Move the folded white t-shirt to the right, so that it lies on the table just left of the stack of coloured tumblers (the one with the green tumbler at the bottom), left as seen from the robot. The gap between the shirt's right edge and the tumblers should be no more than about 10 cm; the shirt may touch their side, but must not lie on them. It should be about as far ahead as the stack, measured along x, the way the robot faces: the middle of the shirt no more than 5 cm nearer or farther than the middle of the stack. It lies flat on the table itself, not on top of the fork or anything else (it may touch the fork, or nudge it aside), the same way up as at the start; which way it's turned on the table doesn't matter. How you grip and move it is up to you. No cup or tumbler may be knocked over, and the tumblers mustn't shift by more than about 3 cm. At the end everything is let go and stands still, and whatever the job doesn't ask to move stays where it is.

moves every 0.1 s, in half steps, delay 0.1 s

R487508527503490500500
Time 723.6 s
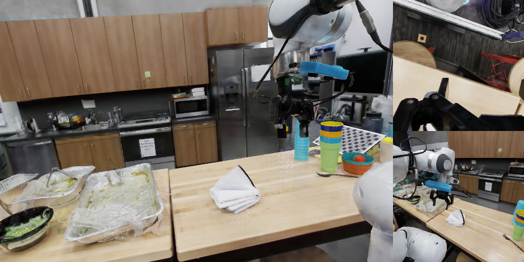C515 R560549376495596473414482452088e610487286

R472516552506480503500
R471516556507478502500
R465520570506474500500
R463518580507470499500
R460518591508468500500
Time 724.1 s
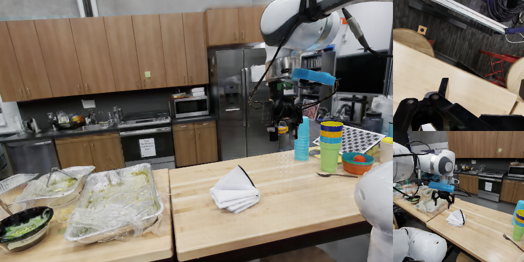C515 R554554385496597476422482441088e608483294

R457520597508466500500
R456522598510464499500
R457524600510464499500
R456526598510464499500
R456526598510464502500
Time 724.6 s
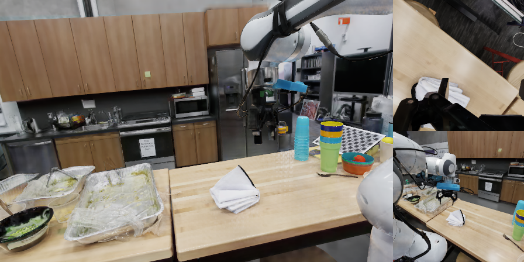C515 R546559401499598482436485425088e602477308

R456526598510464502500
R457528600510464502500
R457530600510464502500
R457532600510464502500
R456534598510464502500
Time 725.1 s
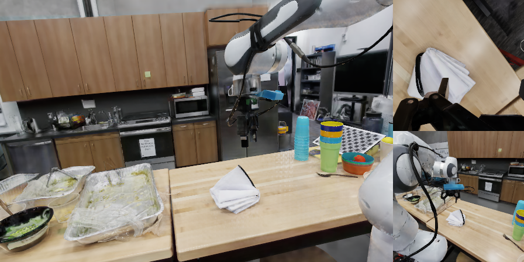C515 R538565415500599487451488413088e596474320

R457536597511464500500
R457538597511464500500
R459542595511464500500
R460542594510464502500
R463542588510466502500
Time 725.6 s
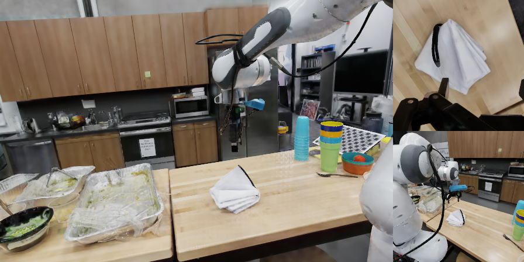C515 R530575430500600493473494404088e588474334

R470530573508472500500
R475526563507476499500
R479520553507480499500
R482516551507482502500
R485514545507484502500
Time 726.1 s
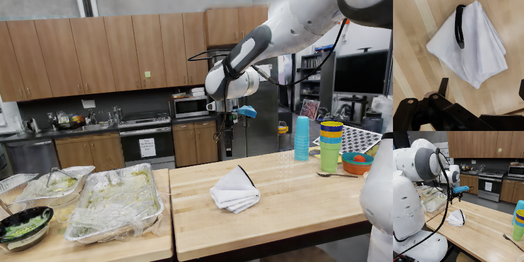C515 R526581439500600496485496401088e583476343

R488512539506486500500
R489510535506488500500
R490508532506488500500
R491506531506490500500
R491506531506490500500
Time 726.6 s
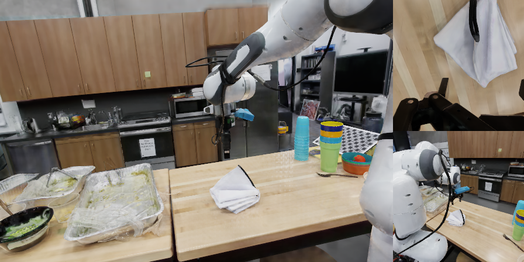C515 R524584442500600498491498400088e581477346

R492504530506490500500
R495500524504492499500
R497498520504494499500
R498496518504496499500
R500494517
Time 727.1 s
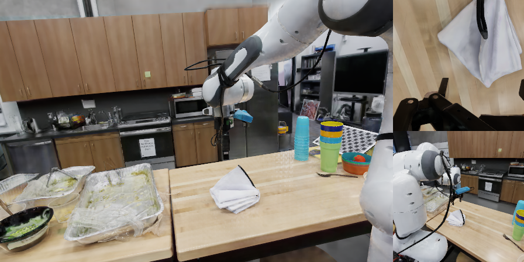C515 R523585444500600498493498400088e580477348

R500494517
R500494514
R500498508
R499500504
hold
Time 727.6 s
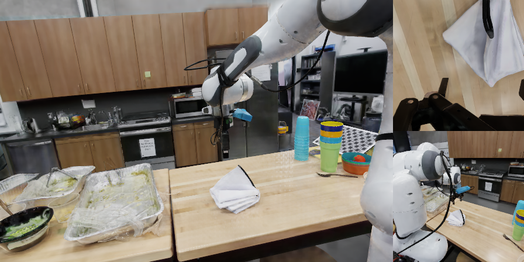C515 R523584446500600500494500400088e580478348

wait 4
R507504482
R513510462
R518532447
R522550437
R521570441
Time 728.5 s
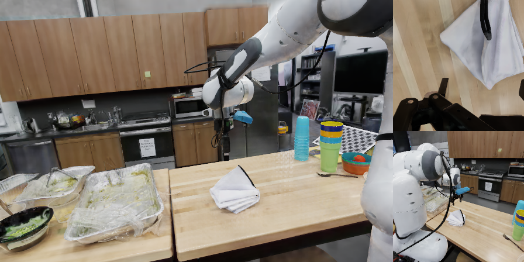C515 R524588442501600499495499400088e579478348

R519582451
R515560463
R510560473
R505562482
R503564486
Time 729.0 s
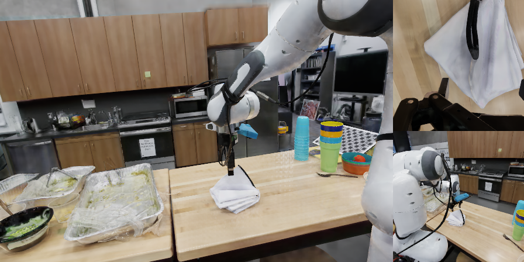C515 R526601438500600500495500400088e579478348

R502566487
R502556487
R500546489
R500530489499502501460
R500516489500502503460
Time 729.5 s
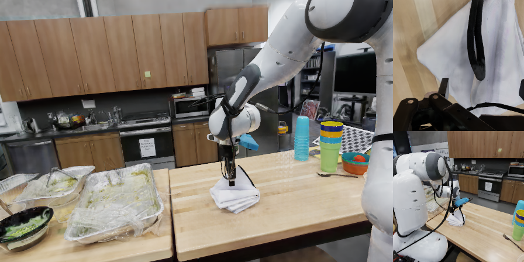C515 R526611437501600500495500400085e576480352

R500506489500502503460
R500500489500502503460
R500500489499502501460
R502500487499502501460
R500500489499502501460
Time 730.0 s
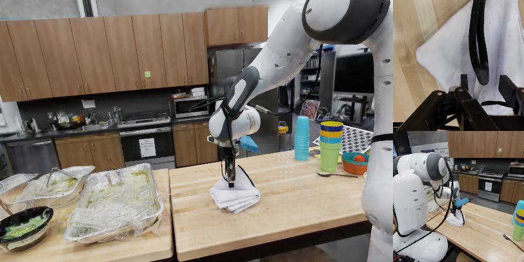C515 R526611437501600500495500400035e576480353

R500498489499502501465
R500498492500502503475
R502496493500504503485
R503496497500504500492
R503496497500502500492
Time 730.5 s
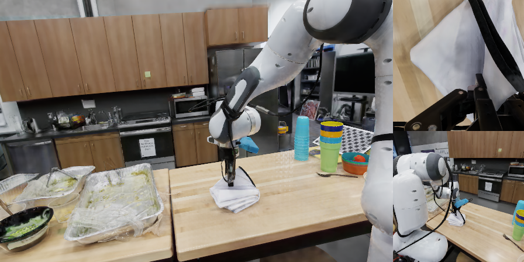C515 R526612436500600500495500400008e576480353

R501498499500502500492
R500498500
hold
hold
hold
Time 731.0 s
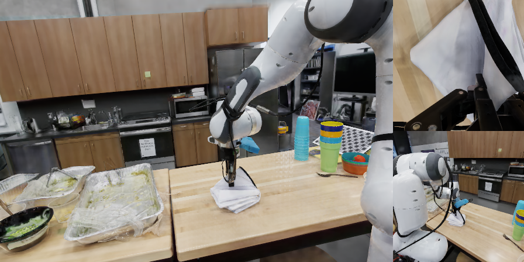C515 R526612436500600500494500400008e577479352

R499482501
R500466503
R507446504
R513430504
R525426509
R534426515
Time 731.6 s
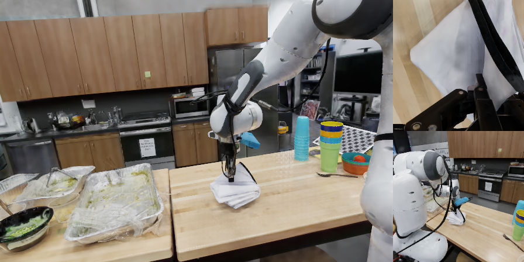C515 R527604437499600501493501400008e579478349

R528448512
R521470510497496497492
R511488506497494497492
R507496504496494496492
R507500504496494496492
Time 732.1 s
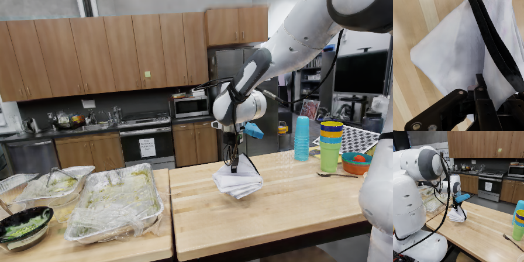C515 R530598438499600502492501400008e582476345

R507498504496494496492
R504498507497496497492
R503498509
R500502508
R499504504
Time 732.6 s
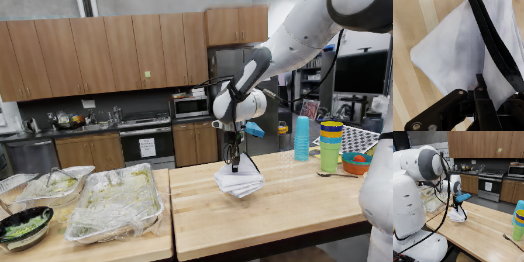C515 R531597438499600500494500400008e582477345

R497506503
R497504500
hold
hold
hold
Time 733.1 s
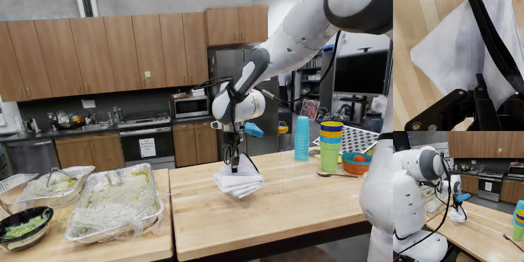C515 R531598438500600499495500400008e582477346

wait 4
R528496512500512500492
R555494525500522500492
R560492528500524500492
R573492532500528500492
R579490533500532500492
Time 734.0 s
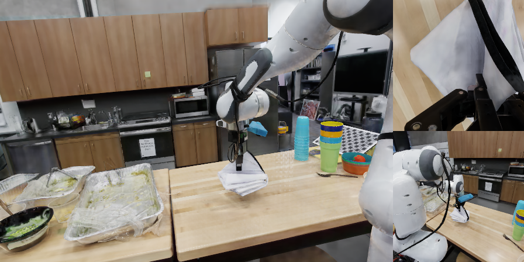C515 R540597443500600500482500402008e583477347

R581490533500534500492
R586492534500534500492
R587492536500536500492
R584494535500536500492
R584496535500536500492
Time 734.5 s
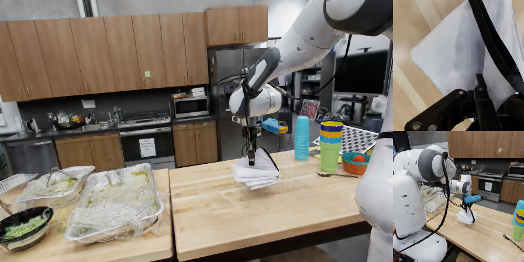C515 R554596449500600500463500407008e585477348

R584500538500536500492
R581504538499534501492
R581508541497536500492
R583512543497536500492
R578514544499536501492
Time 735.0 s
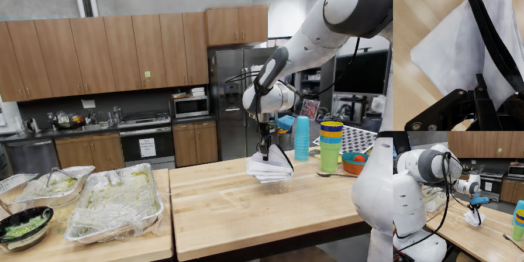C515 R573596457501600501442501419008e587478351

R578520544499536501492
R577524545499538504492
R573526544499538504492
R568536545499534504492
R560540542499528504492
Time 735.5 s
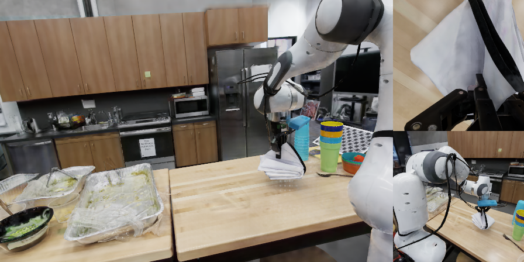C515 R589599463502600499426501433008e588480357

R550542541501522504492
R540540536501518504492
R528540532503512506492
R517538526503508506492
R510536521504504504492
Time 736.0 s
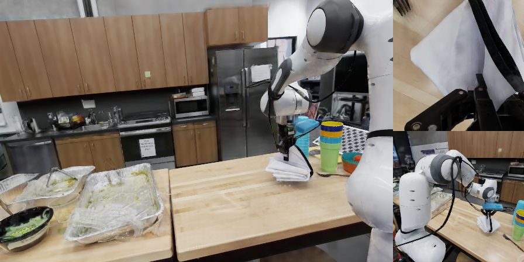C515 R596605467502600498421500439008e588483363

R505532520504502504492
R504528518504500504492
R504526516506500506492
R505526517504500507492
R507526516504500507492
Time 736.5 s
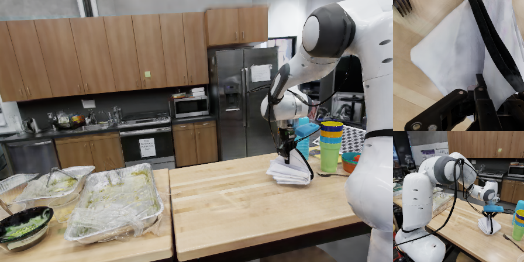C515 R597609468503600498420501440008e587484366

R505522514503500506492
R501516513504500504492
R498512513506500506492
R497508511506500506492
R497508511506500506492
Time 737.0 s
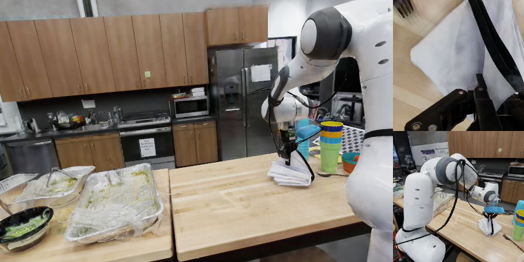C515 R598610469503600498420501440008e587485368

R496508510506500506492
R498508507
R499508501
R499504499
R497502497
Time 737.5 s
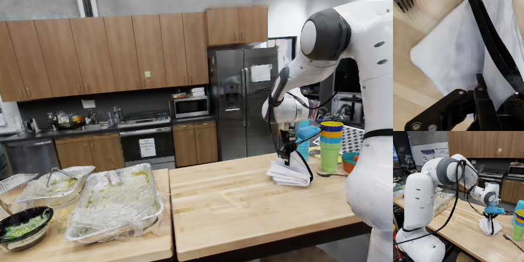C515 R598611470500600500420500440008e587485368

R497500497
R497500497
R497500497
R499500496
R499500496
R499500496
R499500496
R499500496
R499500496
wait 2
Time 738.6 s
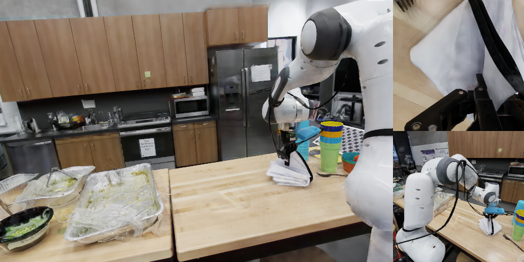C515 R598611470500600501420501440008e588485368

hold
hold
R500500497497500500536
R500500497497500500536
R501500499497500500534
R501498501499500499525
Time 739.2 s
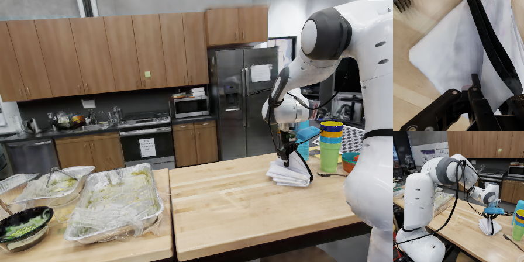C515 R598612469500600500420500440029e588485368

R503496503499500499515
R503496503499500499506
R503496503
R503496503
R503496503
R503496503
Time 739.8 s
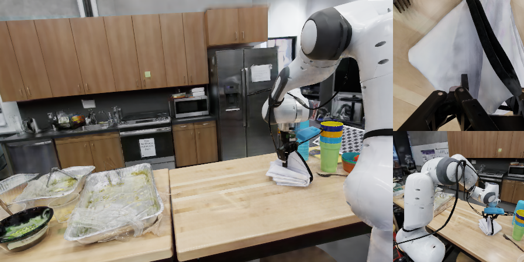C515 R598612469500600500420500440044e588485368

R503498503
hold
hold
R503476500500500500540
R503450500500500500540
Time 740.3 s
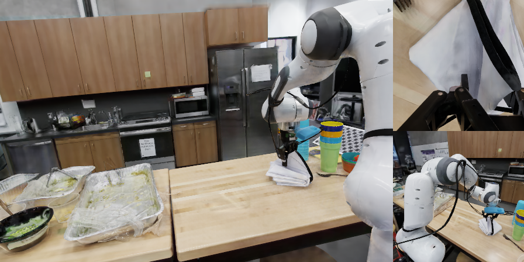C515 R598610470500600500420499440052e588484366

R500416497500500500540
R499390493501500499531
R493372484501500499522
R489364477501500499513
R484370469
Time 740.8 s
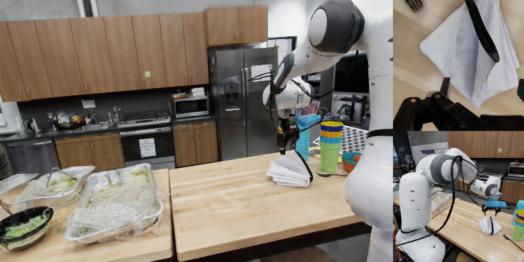C515 R598593470500600499421499439088e590481360

R481380466
R484422471
R489460480
R493490490
R496506496
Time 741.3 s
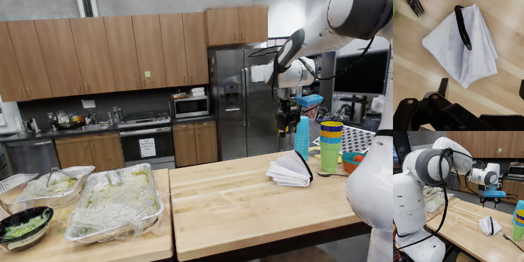C515 R596576466499600500421500439088e592477350

R496510496
R496510496
R496510499
R497506500
R500502503
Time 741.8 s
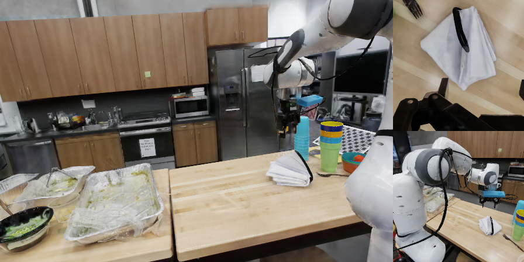C515 R595577465500600499420499439088e592477350

R501500504
R501500504
R501500504
R500500503
hold
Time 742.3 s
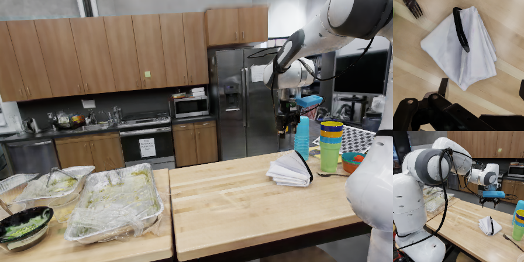C515 R595578465500600500420500440088e592477350

hold
hold
hold
hold
hold
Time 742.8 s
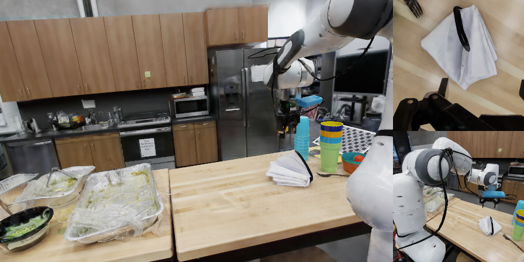C515 R595578465500600500420500440088e592477350

hold
hold
hold
hold
hold
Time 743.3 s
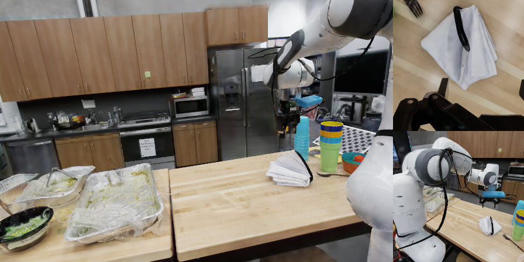C515 R595578465500600500420500440088e592477350

hold
hold
hold
hold
hold
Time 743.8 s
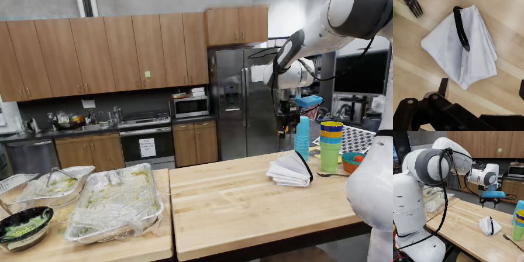C515 R595578465500600500420500440088e592477350

done
